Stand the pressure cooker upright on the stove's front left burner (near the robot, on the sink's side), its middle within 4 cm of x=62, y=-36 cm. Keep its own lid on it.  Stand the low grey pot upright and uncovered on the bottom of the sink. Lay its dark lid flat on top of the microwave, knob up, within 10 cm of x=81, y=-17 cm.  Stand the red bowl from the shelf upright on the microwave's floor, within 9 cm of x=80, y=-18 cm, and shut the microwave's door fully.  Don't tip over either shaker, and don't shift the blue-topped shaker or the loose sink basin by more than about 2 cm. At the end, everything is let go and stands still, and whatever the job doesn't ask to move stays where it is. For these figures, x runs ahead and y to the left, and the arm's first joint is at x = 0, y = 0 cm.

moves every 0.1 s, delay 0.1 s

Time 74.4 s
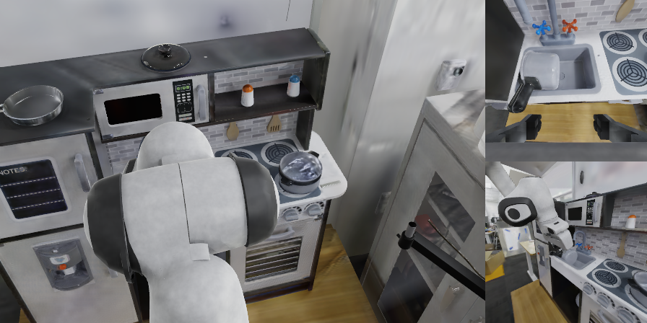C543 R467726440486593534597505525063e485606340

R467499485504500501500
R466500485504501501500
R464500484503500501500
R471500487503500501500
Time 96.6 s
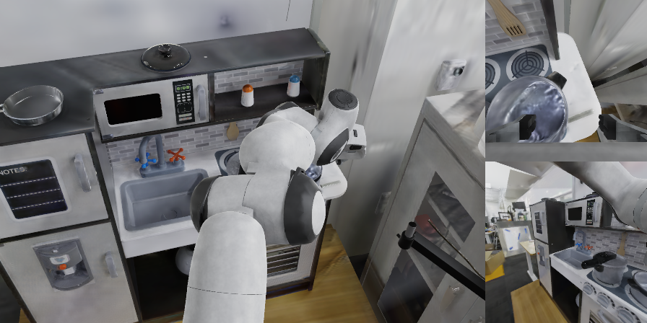C543 R559731490500596528600500500076e508646375

R499499497
R499499497
R499499497
R499499497
R499499497
R499499497
R499499497
R499499498
R499499499
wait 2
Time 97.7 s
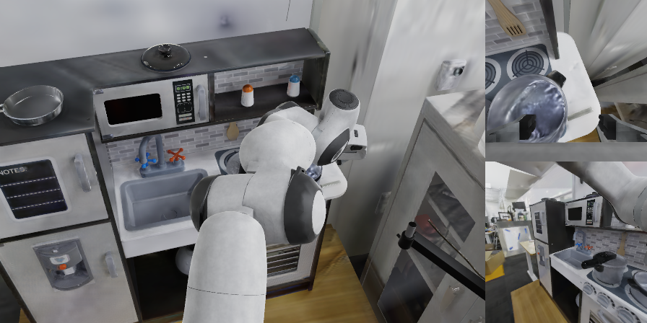C543 R560730490500596528600500500076e508646375

R498501501
hold
hold
hold
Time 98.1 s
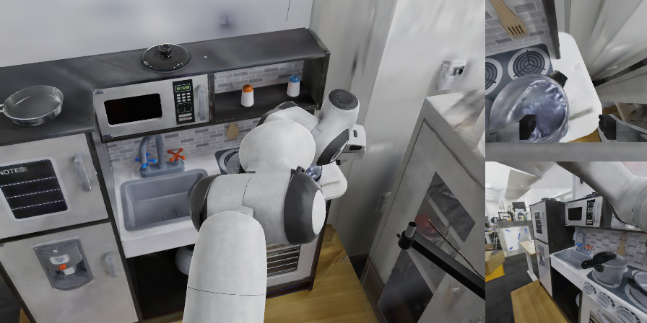C543 R559731490499596528600501500076e508645375

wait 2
R501510503501500499494
R501520505501500499494
R502529508501500499489
R503536511501500499489
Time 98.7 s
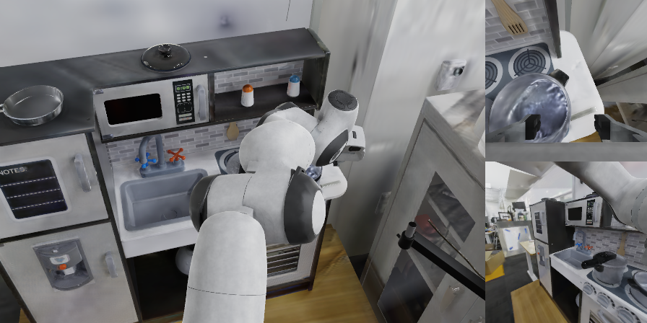C543 R558733489499596527600501500067e508646375

R505530512502500498489
R506521513502500498489
R507511514503500498489
R506505513503500498489
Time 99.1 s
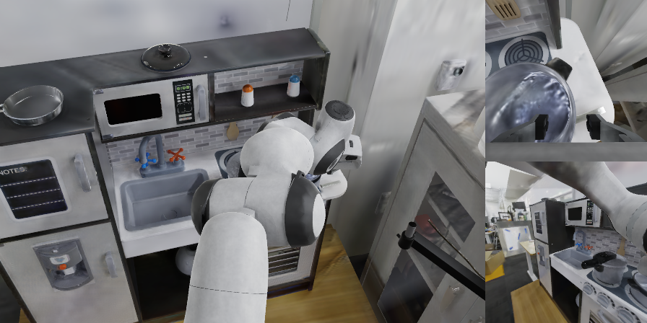C543 R558739489499596527600501500039e508649376

R506503513503500499489
R506504512502500499489
R505505511502500499489
R504504509502500499494
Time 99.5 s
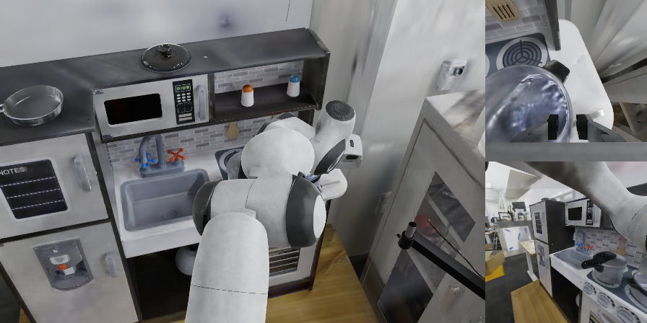C543 R559740490499596527600501500021e509651377

R501501507502500499489
R499499504501500500495
R501474499500501500492
R503449493500501501495
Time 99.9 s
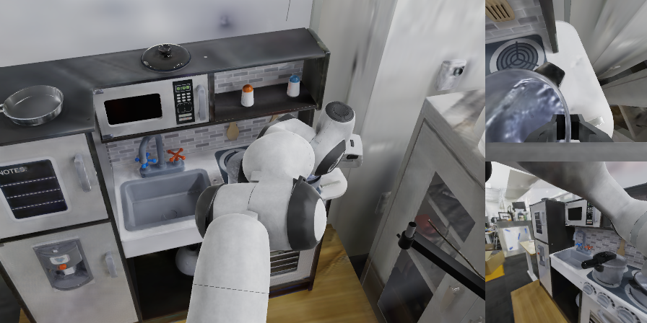C543 R560741492500596529600499500005e510653377

R506427488500501501495
R506412481498501501495
R503429479497501502504
R494433473496501502500
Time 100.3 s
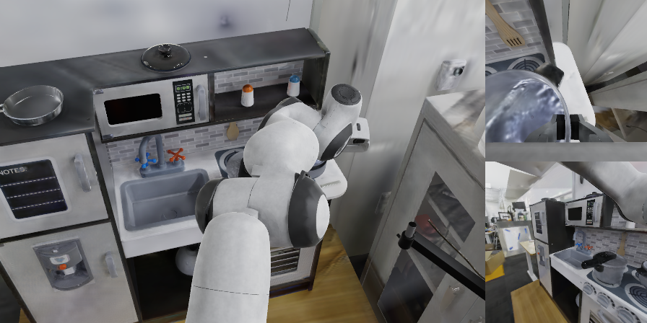C543 R562724494501595532600498500005e510647375

R487437469496501502500
R472451466496501501500
R459461464496502501500
R449472463495502502500
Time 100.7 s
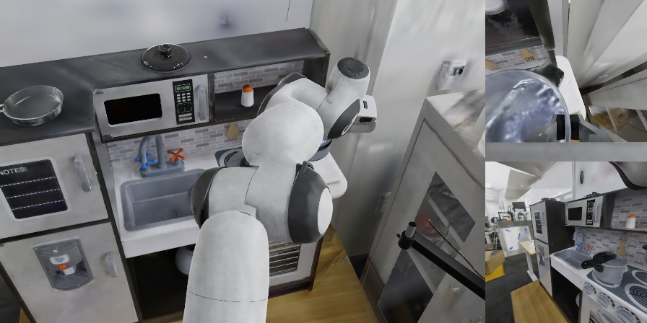C543 R561707492501595533600499500005e508637370

R458483465496502502500
R459490466496502501500
R460495465497502500500
R455497465498503500500
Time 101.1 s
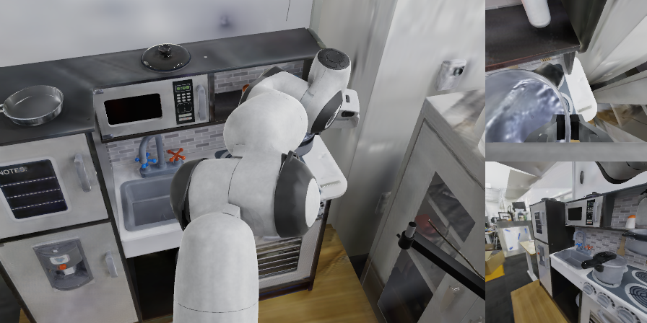C543 R548702488500595531600500500005e502629366

R462497467
R459496466
R458495465
R455495464498502500500
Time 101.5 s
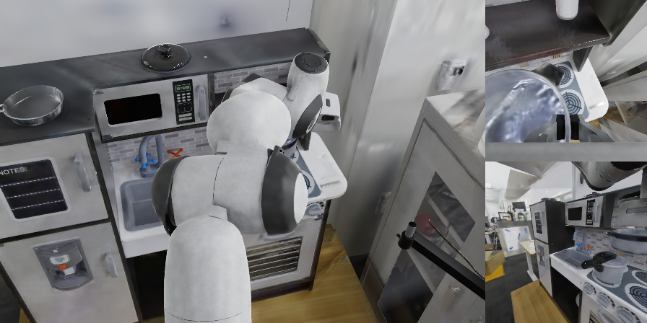C543 R537703486501595531600500499005e497624362

R463495466498502501500
R461495465498502501500
R460496464498502501500
R457496463498503500500
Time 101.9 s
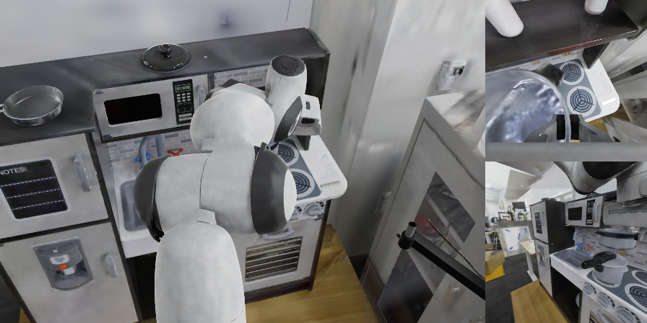C543 R525703483501595530600500498005e492620359

R464496466
R462496465
R462496465
R458497464
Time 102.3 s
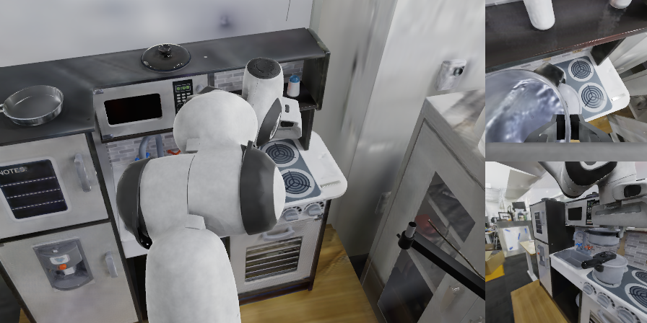C543 R513703479502595530600499497005e488617355

R466497466
R465497465499502501500
R464497465
R460498463499503501500
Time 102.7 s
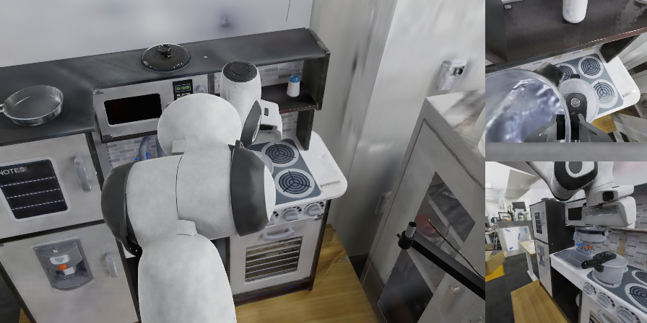C543 R501703476502595530600499497005e485614352

R467498466
R466498465
R465499465
R462500465
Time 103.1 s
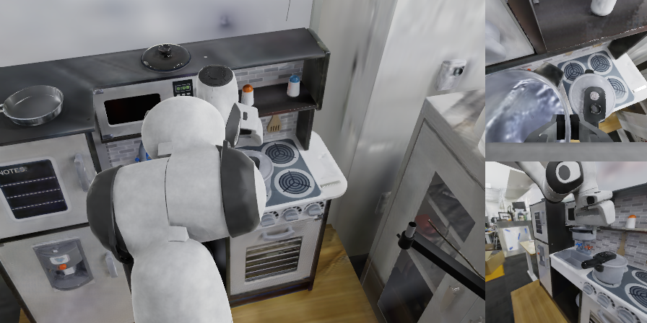C543 R489704473502595530600500495005e481612349

R470500467
R471508470499502501500
R473516472
R471524474
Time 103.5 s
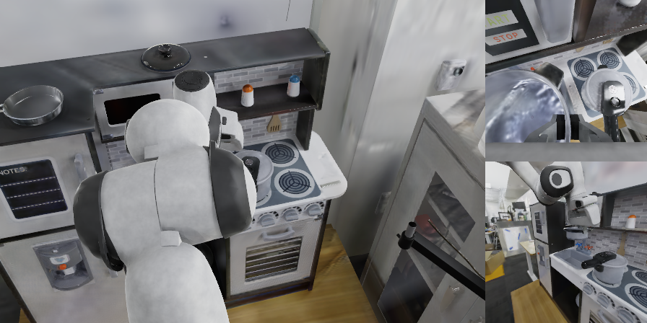C543 R477705470502595530600500495005e478611347

R478521476
R485530483
R492537489
R495546493
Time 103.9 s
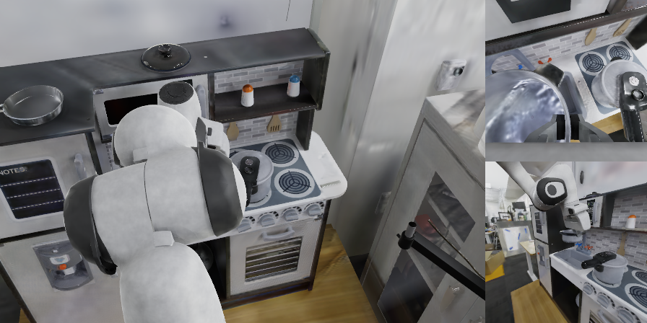C543 R470711467501595530600500495005e476613347

R497539493
R497541497
R497541500499503502500
R496543504499503502500
